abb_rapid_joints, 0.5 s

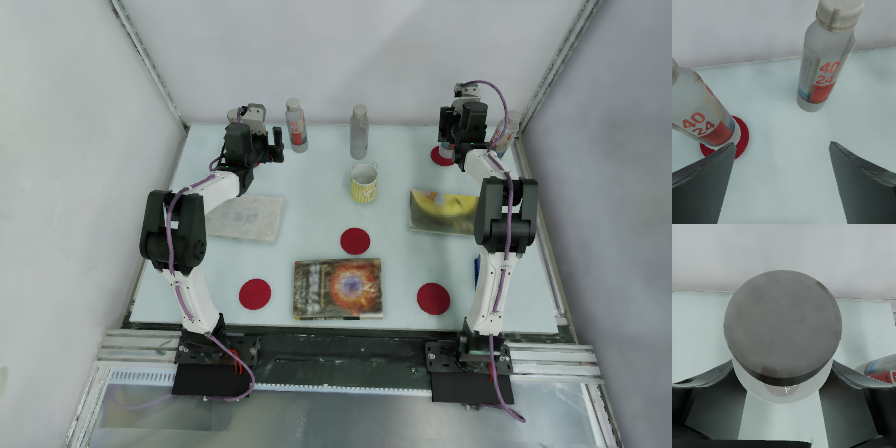R joints -1 126 96 9 0 -4, 631 -317 143, 93 -2 -36, 1 -100 7, 58. L joints -8 111 72 19 -1 0, 553 231 151, 94 -12 -33, -13 -99 1, 87. Camera -175 -24 950, 50 5 -86, 4 -100 -3
T_ROB_R: MoveAbsJ [-1.4,126.4,95.6,9.0,0.4,-3.9], vmax, fine, tool0;
T_ROB_R: g_MoveTo 57.5;
T_ROB_L: MoveAbsJ [-8.4,110.7,71.9,18.8,-0.6,-0.2], vmax, fine, tool0;
T_ROB_L: g_MoveTo 86.8;

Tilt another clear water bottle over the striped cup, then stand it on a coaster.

T_ROB_R: MoveAbsJ [-1.8,129.1,95.4,13.0,-0.2,0.2], vmax, fine, tool0;
T_ROB_R: g_MoveTo 30.4;
T_ROB_L: g_MoveTo 87.2;
